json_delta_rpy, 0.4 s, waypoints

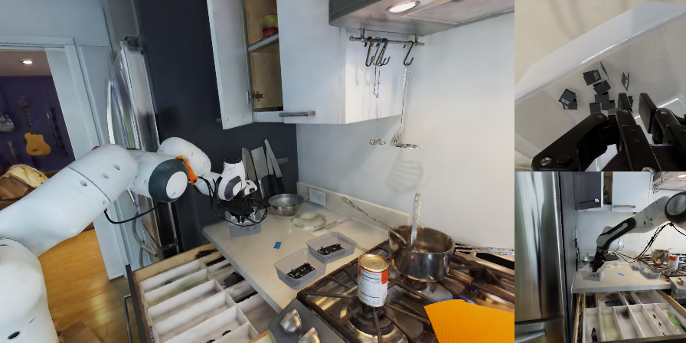R 812 215 54, 25 22 -94, -35 93 13, 16. Camera 6 -579 580, 75 62 -25, 62 -78 -9

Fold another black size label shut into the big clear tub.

{"arm": {"position": {"x": -61.3, "y": -45.3, "z": 71.2}, "rotation": {"roll": -0.1, "pitch": 0.4, "yaw": 0.2}}}
